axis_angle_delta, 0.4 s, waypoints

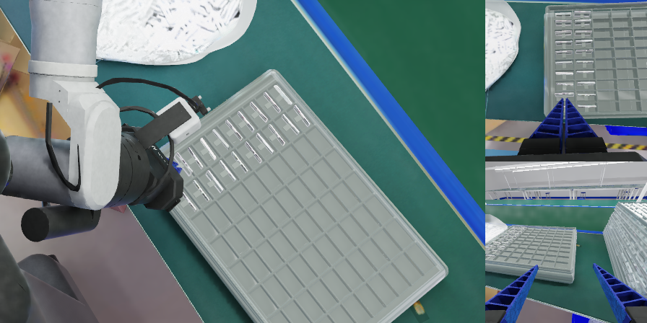R 234 -329 161, 93 23 -30, 23 -97 -2, 103. L 282 6 100, 50 4 -87, 7 -100 0, 6. Camera 191 -297 1105, 17 25 -96, 83 -56 0

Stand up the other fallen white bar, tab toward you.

left position: -0.1 0.0 -0.4; rotation: 0.46 0.64 -0.62 0.1; gripper: 0.0
